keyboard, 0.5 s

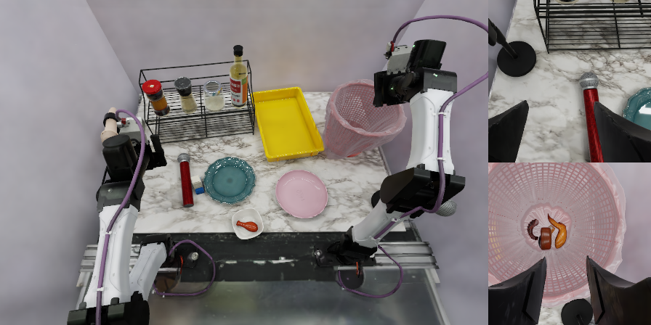R 457 551 552, 14 70 70, 98 -22 2, 48. L -303 623 394, -12 44 89, 99 0 14, 72. Camera 852, 0 87 49, 100 0 0

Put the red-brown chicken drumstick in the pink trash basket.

R> a46 f16 s38 k3 q7
